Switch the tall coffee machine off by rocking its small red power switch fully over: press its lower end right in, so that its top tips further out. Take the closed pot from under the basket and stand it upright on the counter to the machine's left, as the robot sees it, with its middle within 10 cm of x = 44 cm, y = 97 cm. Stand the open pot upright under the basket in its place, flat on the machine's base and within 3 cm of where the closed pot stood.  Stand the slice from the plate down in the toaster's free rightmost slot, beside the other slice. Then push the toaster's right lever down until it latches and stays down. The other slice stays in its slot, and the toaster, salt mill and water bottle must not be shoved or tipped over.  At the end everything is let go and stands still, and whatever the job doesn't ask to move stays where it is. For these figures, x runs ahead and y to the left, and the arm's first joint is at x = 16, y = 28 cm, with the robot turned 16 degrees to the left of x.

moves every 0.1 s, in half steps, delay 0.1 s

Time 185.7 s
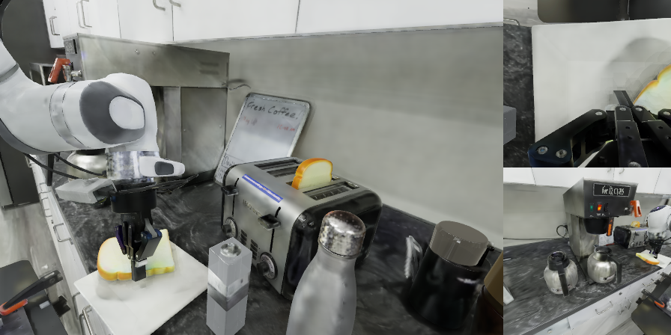C520 R458592338513593466424532556000e404447289

R495418507486492487517
R486430510483484477534
R481448512480478467524
R460466522482476462529
R439480530483474458523
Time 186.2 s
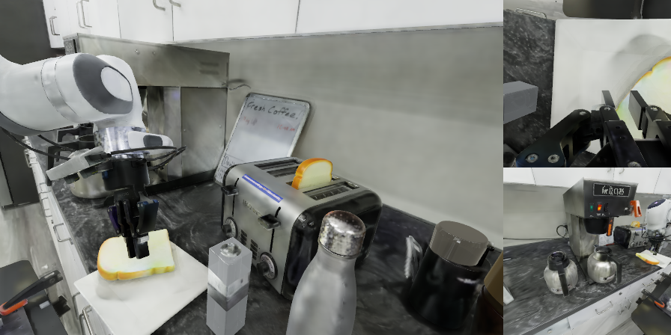C520 R456582342528587460424546546028e401447284

R427484540487474457517
R427484540493476459507
R438484538495478465500e502496526
R452484530497482472500
R464486525498488476500
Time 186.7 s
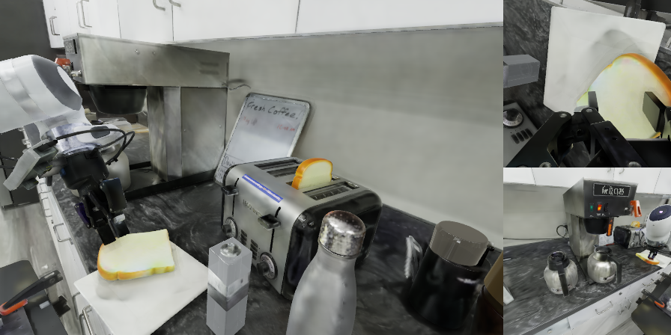C520 R442581350554576464430564532050e398446287

R472486520496490480500
R478488516497492484500
R483490513496494486500
R486490510496496488500
R487490508496496488500
